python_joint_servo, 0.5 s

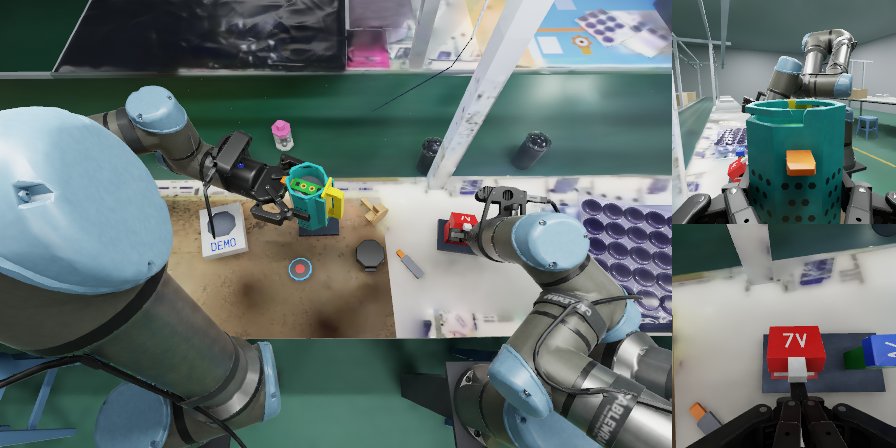R joints -47 -57 -156 -41 72 49, 337 -287 92, 40 -7 -91, -15 -99 1, 0. L joints -73 -106 -112 -140 37 178, 355 50 234, -37 -93 0, -93 37 0, 69. Camera 72 7 749, 41 1 -91, 0 -100 -1
right.servo_j([-0.821, -1.003, -2.728, -0.722, 1.263, 0.855])
right.gripper.move(0.000)
left.servo_j([-1.281, -1.854, -1.955, -2.441, 0.650, 3.112])
left.gripper.move(0.069)

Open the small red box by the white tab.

right.servo_j([-0.971, -1.164, -2.608, -0.638, 1.305, 0.704])
left.gripper.move(0.029)
